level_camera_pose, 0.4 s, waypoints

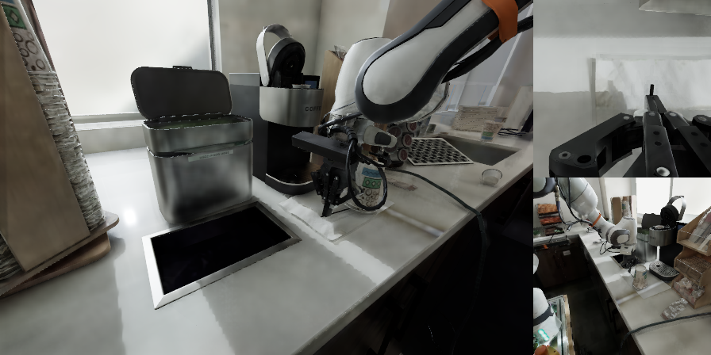R 152 279 424, -9 99 -8, -59 1 81, 2. Camera 313, 1 42 91, 100 -3 0
R538570356491599492441501581002

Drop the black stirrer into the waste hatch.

R520565348490599493442500581000
